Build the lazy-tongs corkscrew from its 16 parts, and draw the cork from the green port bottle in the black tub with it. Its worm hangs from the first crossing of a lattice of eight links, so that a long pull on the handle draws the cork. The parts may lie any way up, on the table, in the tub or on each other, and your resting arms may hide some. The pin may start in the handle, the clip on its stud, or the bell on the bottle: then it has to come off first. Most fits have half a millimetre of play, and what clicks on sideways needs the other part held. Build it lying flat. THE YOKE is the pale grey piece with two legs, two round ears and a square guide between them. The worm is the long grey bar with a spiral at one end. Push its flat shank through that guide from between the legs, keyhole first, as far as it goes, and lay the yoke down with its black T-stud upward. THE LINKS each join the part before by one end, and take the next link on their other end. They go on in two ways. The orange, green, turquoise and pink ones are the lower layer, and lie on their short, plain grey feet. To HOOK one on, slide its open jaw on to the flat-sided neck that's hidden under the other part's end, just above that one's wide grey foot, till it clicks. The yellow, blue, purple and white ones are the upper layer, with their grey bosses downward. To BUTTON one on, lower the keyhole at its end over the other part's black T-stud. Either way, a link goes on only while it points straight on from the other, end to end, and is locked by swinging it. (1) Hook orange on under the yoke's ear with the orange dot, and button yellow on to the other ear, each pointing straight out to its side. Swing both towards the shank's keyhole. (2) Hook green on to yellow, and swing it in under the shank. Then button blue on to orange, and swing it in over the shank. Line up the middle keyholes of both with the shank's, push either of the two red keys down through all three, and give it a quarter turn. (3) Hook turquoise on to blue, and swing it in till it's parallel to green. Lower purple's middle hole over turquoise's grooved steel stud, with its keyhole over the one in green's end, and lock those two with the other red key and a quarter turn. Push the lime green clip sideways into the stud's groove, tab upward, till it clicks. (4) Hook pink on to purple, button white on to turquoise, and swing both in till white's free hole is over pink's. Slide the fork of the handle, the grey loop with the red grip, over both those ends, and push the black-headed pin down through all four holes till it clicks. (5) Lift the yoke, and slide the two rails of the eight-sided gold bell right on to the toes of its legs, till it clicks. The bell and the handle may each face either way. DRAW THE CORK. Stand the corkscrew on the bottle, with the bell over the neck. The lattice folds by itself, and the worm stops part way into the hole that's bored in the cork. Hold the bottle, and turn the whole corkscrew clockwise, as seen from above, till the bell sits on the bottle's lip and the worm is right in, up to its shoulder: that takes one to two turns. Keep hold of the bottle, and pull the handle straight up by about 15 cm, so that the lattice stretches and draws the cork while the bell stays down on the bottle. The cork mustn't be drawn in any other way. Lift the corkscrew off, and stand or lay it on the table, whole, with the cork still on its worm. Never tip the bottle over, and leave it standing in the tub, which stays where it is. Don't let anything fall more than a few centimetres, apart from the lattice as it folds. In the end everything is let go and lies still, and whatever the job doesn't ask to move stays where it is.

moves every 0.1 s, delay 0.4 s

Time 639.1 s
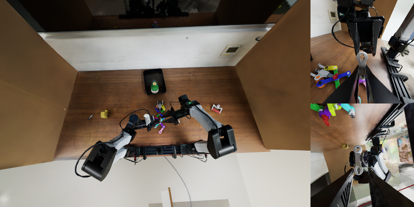C569 R509683291410532472520474406032 L505690291596520520524483404013

R537509515532494493500 L498504498496498508490
R528508512526494494500 L498500500500498507490
R530508511527493492500 L497499502502496510490
R535509512527493490500 L496505500499496515490
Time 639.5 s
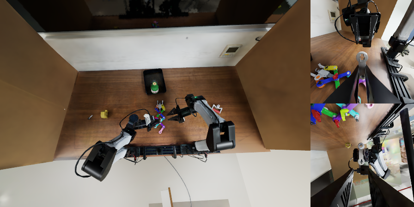C569 R518681295409533476518480404032 L505691291596521520524482405013

R529506510522494491500 L497502501502496512490
R531507510523492490500 L497500504504496512490
R536507511524492488500 L495505502500495516490
R531506510521493489500 L495505502500496513490
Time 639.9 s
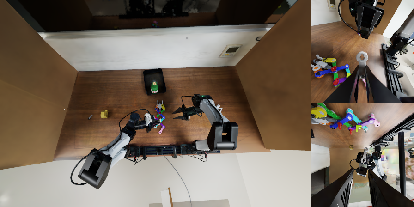C569 R528684298411543483519500402032 L503693289592534519528475407013

R533507510521492488500 L495503505502495513490
R537507510522492486500 L494506503499495516490
R533505510520493488500 L495505503500496513490
R535506511520491486500 L495504505501495514490
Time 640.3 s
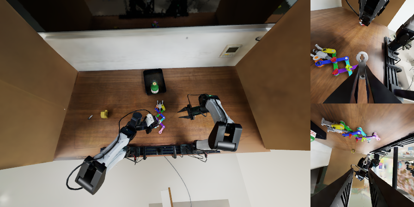C569 R538687301416553490521515403032 L502696288585549519535474410013

R539506513522491484500 L494508502498495516490
R535505513520492486500 L494508502498496514490
R537506512519491484500 L494508504497494515490
R541507513520490483500 L493511502495494517490
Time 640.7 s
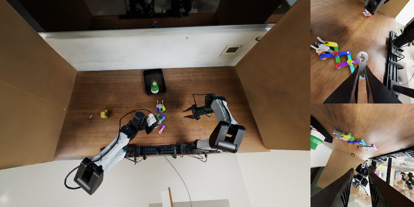C569 R547689302421561495526526407032 L501697287577561520542476412013

R537505513517491484500 L494509502496494514490
R539506512516490483500 L493509503496493515490
R543508513516490481500 L492510501495493517490
R540507513514491483500 L493509502496494514490
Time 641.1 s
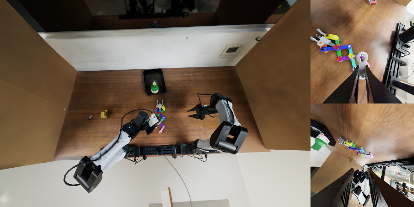C569 R557692304428570502533536413032 L499699286565574518547479414013

R541508512513491482540 L493510503496493515490
R544508513513490480540 L492511501495493517490
R541506512511491481540 L493510501496494515490
R543506512510491480525 L492509501496493515490
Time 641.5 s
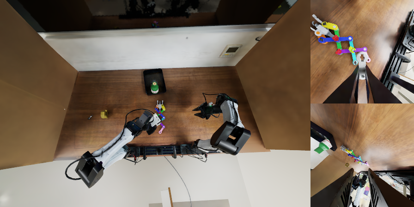C569 R568694307438578509542543420032 L497702285551585515553482417013

R547507513510490479514 L491509500495493516490
R544506512508491481500 L493509501496494515490
R545506511507491480500 L493510501496494515490
R548507512507490478500 L492510500496494517490
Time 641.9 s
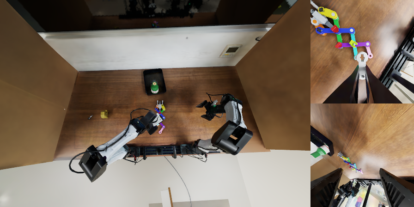C569 R579698310450585515553544427088 L496704284537592511559486421013

R546505512506491479500 L492510500496494515490
R547505511504491479500 L493515500497494514490
R550505512503491478500 L492520500497494514490
R548504511502492479500 L492521499497495513490
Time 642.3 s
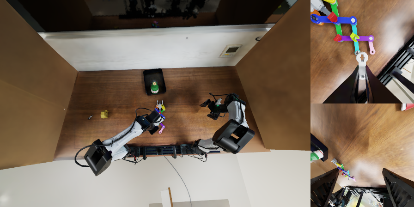C569 R590701313463591519563540434096 L494706283521598505564490424013

R549504510501492478500 L493522500498496510490
R551504511500492477500 L495522501500498506490
R549503511499492478500 L496521501501498504490
R546506509498493480500 L494517498500499504490
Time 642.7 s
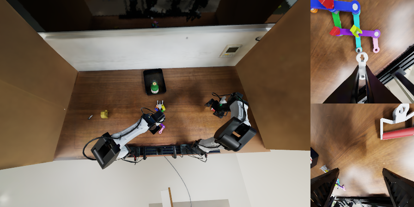C569 R602704316478595521573531439096 L493711282508600500568495427013

R541506508497494482500 L489515493498499506490
R537506508497495484500 L489513492498499506490
R533504507498496486500 L489512493499499505490
R528500507499496488500 L489512493499500505490
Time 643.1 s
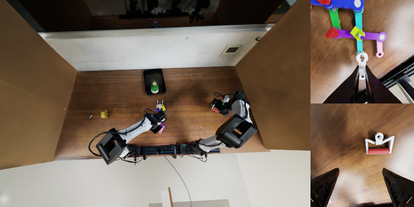C569 R614708319493598521581518444096 L494715284506600501570497429013

R522500506499497490500 L489512493499500505490
R519501507500498492500 L491509495499500504490
R517502507500498493500 L495505497
R514504506500498494500 L498502499
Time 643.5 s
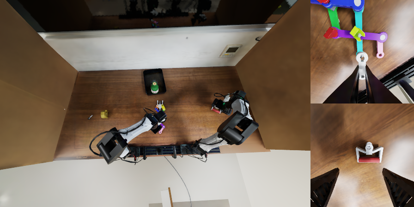C569 R621712320502598518584508447096 L494716284505600500570497429013

R513504506500498494500
R512505505500498495500
R511505503499498495500
R509503502499498496500
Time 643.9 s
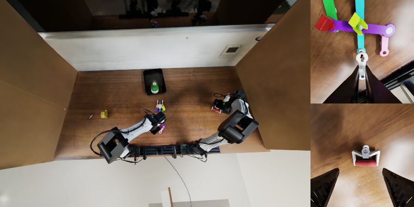C569 R624714321505598518585505448096 L491718282501600499570499429013

R509501501499499496500
R508500501499499496500
R508500501499499496500
R508500501499499496500
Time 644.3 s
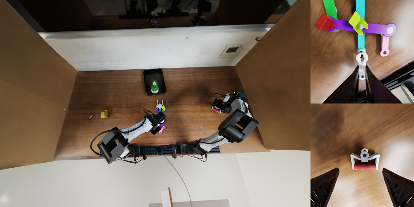C569 R625716322507598519585504448096 L491718282501600500570499429013

R507500501499499496500
R506499502500499497500
R504498502
R502498502
R502498502
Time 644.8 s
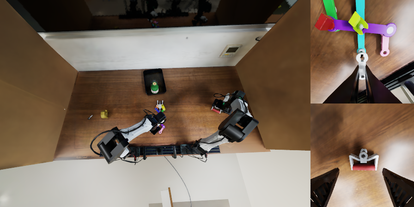C569 R626716322508598518586502448096 L491718282501600500570499429013

R501498502
R501498502
R501498502
R501498502
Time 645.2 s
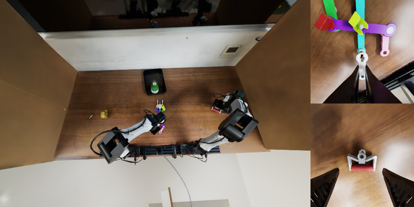C569 R627716322510598517586500449096 L491718282501600500570499429013

R501498501
hold
hold
hold
L499501500
L499502501
L499502501
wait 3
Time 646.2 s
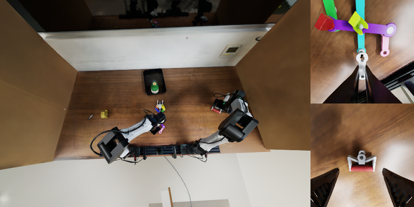C569 R627716323510598518586500449096 L491719282501600500570499429013

hold
L500502501
L500503500
L499504500
L499504500501500501490
L500503500
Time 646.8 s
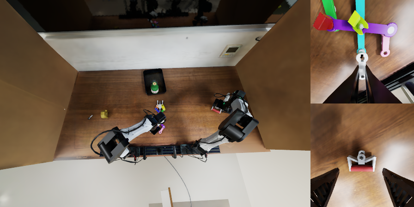C569 R627716323510598518586500449096 L491719282501600500570499429013

L499503500
L499504501
L499504501
L499503501
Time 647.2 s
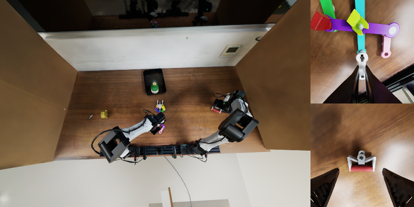C569 R627716323510598518586500449096 L491720282501600500570499429013

hold
hold
hold
L499501501
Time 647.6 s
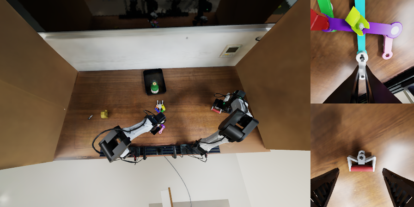C569 R627716323510598518586500449096 L491722282501600500570499429013

L500503500
L500504499
L500504499500499500490
L500503499
L500503499
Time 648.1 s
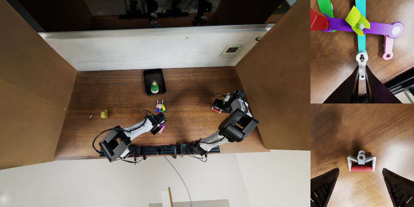C569 R627716323510598518586500449096 L491722282501600500570500429013

L500503499
L500503499
L500503499
L500503499
L500503498
L499503498
L499503498
L499503498
L499503498
L499503498
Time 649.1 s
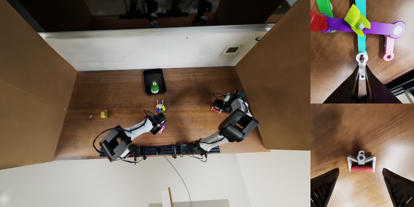C569 R627716323510598518586500449096 L491723283501600501571500429013

L499503498
L501502498499492500490
L503502497499485500490
L504502497499479500490
L505502496499475500490
L506501496499474500490
L507501496498473500490
L507501497497472500490
L507501497496472501490
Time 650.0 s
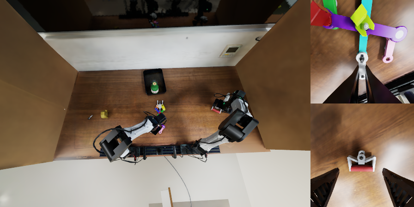C569 R627716323510598518586500449096 L492723282501600501579500439013

L507500498496472501490
L508500498495471501490
L508500499495471500490
L508500500495471500490
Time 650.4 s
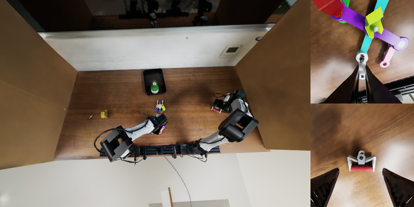C569 R627716323510598518586500449096 L494723281500600502592500460013

L508500500496472500490
L508500500497472499490
L508501500498472499490
L508501501498472500490
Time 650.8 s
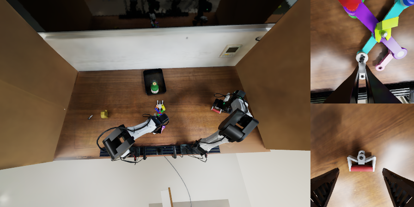C569 R627716323510598518586500449096 L495722281499600498599500485013

L508500501498472500490
L508500501498472500490
L508500502498472500490
L508500502498472500490
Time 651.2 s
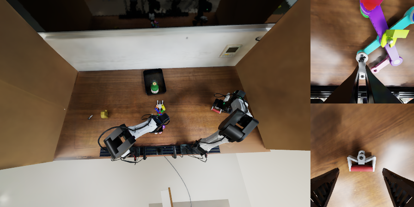C569 R627716323510598518586500449096 L497722281501600497599500511013

L508500503498471500490
L508500504498471499490
L506500503498479500490
L504500502498487500490
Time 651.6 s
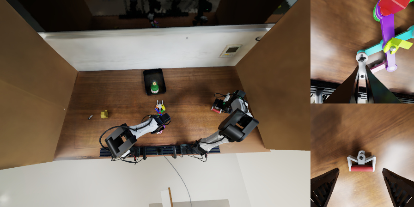C569 R627716323510598518586500449096 L499722281501600497593500537013

L503500501498493500490
L502500500498496500490
L502500500499497500490
L502500500
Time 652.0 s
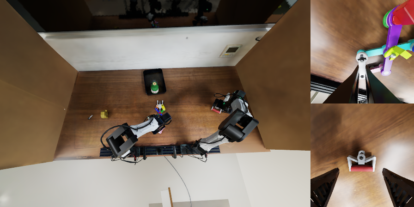C569 R628716323510598518586500449096 L500722282502600497582500557013

hold
hold
hold
L501500500499500500522
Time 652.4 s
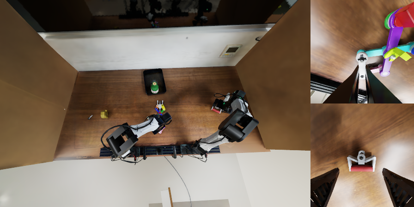C569 R628716323510598518586500449096 L501722282502600497580500560013

L501500500499500500522
L502499501500501499517
L503495502
L503495502
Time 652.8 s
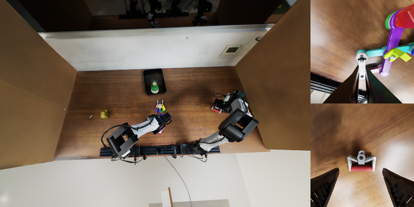C569 R628716323510598518586500449096 L501722282502600497579500561015

L503495502
L503495502
L503495502
L503495502
L502496502
L501498501
hold
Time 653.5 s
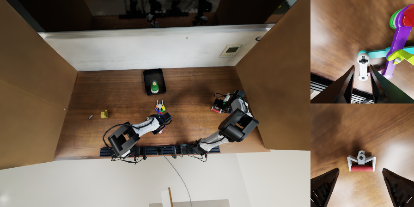C569 R628716323510598518586500449096 L500724281501600496579502561034

hold
hold
hold
R501506501500499501500
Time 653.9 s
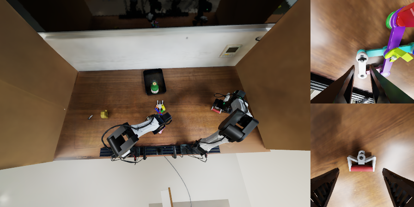C569 R628716323510598518586500449096 L501723282502600497579500561034

R503513502
R503518503
R502522503500498502500
R499522501499498502500
R498520500499498502500
R495518498499498503500
R494519497498498503500
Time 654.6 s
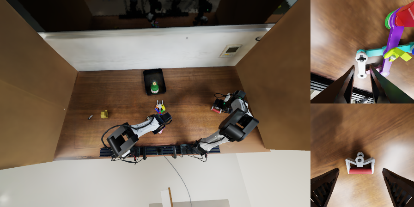C569 R629717323511598519586500449096 L501723282502600497579500561034

R493521497498498504500
R493522497498498504500
R492521497497498504500
R492520496498499504500
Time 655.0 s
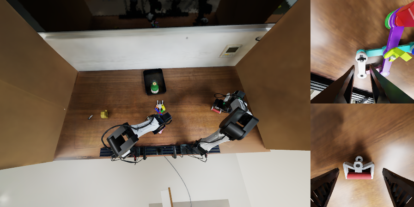C569 R631719325512597520586499449096 L501723282502600497579500561034

R492518496498499504500
R492516496498499503500
R491515495498499504500
R491515495498499504500
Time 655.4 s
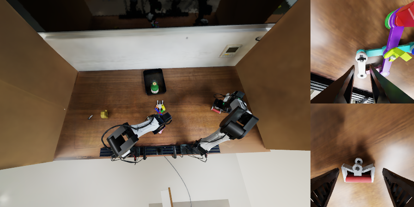C569 R631722325512597520586500450096 L501723282502600497579500561034

R491515495498499504500
R491515495498499504500
R491514495498499503500
R493509496498499502500
R497504499
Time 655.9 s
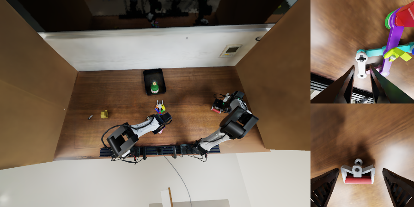C569 R631722326512597520587500450096 L501723282502600497579500561034

hold
R499500500500499500460
R500500501500499500460
R500500500500500500460
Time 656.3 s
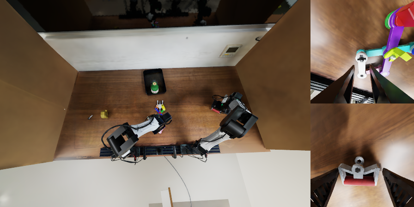C569 R629726324509598518587501450096 L501723282502600497579500561034

R500499500500500500460
R500499500500500500460
hold
L500498501
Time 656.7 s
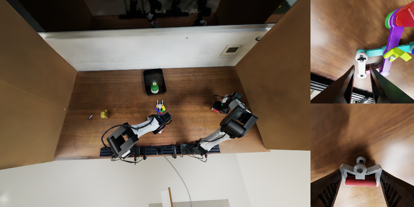C569 R629726324509598518587501451076 L501723282502600497579500561034

L500495501
L500491501
L500487502
L501483503
L504480505501499499500
R500492500 L505475506
R500484500 L505473506
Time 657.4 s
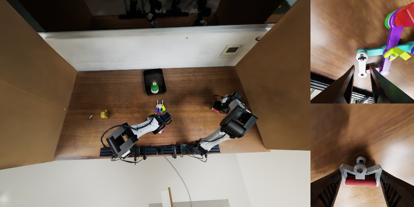C569 R629726324509598518587501451076 L500722281502600497579500561034

R501469501 L505471506
R503455503 L505470505
R508445510505500496490 L490477508501503498500
R512439514508500494490 L475484511501506498500
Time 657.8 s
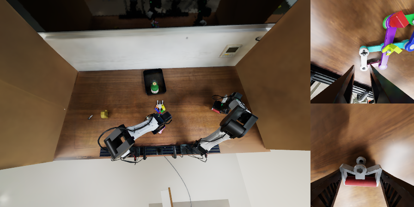C569 R629726324509598518587501451076 L500716281501600496579502561034

R511453513508500494490 L477491509500506499500
R500468507506499495490 L469497504498509502500
R488480500504498496490 L463501502497512503500
R481484495503498497490 L454500504497513503500
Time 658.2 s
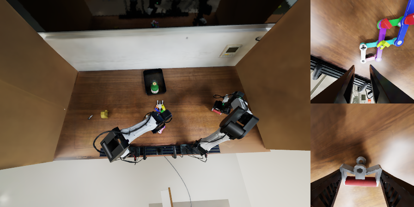C569 R627719321504599513587503450076 L499708282503600497580499560034

R482487496502498497490 L466499502498512502500
R479489495502498497490 L467499502498513502500
R473491490502498497490 L462499502498514502500
R466491486501497498490 L455499503498514502500
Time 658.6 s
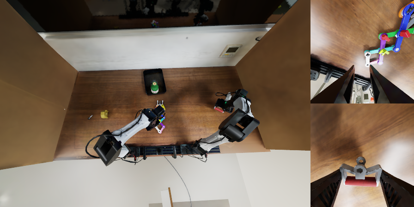C569 R626712321506599516587502451076 L489705286504600497583498556034

R477490492502499497490 L467499501498513502500
R478491492502500497490 L467500501497514502500
R474493488501500497490 L462500502497514503500
R467494485501499497490 L455499503497514503500
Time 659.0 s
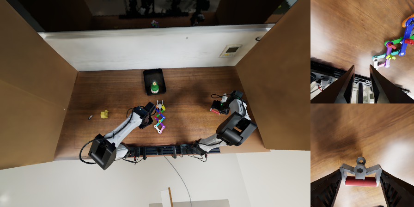C569 R617712318504599515590503456076 L478704289504600497587498549034

R477492491502500497490 L467499501498513502500
R478493490501501497490 L466500501498514503500
R475495488501500497490 L462499502497515503500
R468496484500499497490 L455498503497515503500
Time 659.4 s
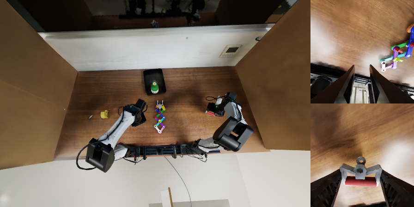C569 R606712314503599514591503460076 L467702291504600496591498541034

R478495489501501497490 L466498503498514503500
R479495488500502497490 L467497505498515502500
R474497484499501497490 L463496507498515502500
R467498481499500497490 L456495511499515502500
